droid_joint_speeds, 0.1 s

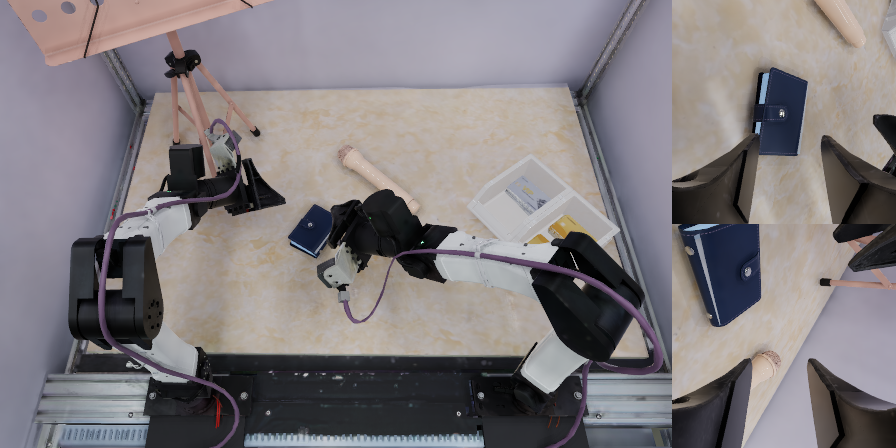R joints 49 93 52 6 -9 -98, 315 37 126, 41 71 -57, 27 50 82, 43. L joints 0 92 52 -4 44 -18, 371 182 114, 51 -70 -51, -26 -69 68, 49. Camera -158 15 962, 48 3 -87, 1 -100 -3

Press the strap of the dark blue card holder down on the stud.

[0.00, -0.01, -0.01, 0.00, 0.00, 0.00, 0.52, 0.00, -0.01, 0.00, -0.01, 0.00, 0.00, 0.45]
